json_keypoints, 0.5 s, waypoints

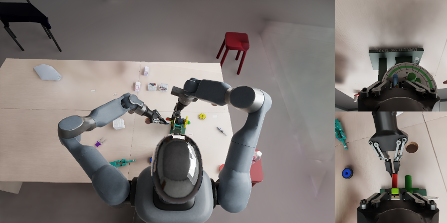R 481 -3 182, -11 33 -94, 97 -18 -17, 16. L 478 40 122, -10 -73 -68, 98 -19 6, 10. Camera -116 27 1247, 52 0 -85, 2 -100 1
{"right": {"points": [493.7, -42.7, 294.9, 463.4, 0.0, 185.4, 497.9, -6.3, 179.2]}, "left": {"points": [489.8, 126.9, 203.9, 493.1, 37.0, 123.1, 463.3, 42.8, 121.2]}}

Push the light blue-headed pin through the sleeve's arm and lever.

{"right": {"points": [493.8, -42.8, 294.8, 471.0, -1.4, 184.1, 490.4, -4.9, 180.6]}, "left": {"points": [489.6, 123.7, 203.5, 487.9, 34.8, 122.3, 468.3, 38.6, 121.0]}}
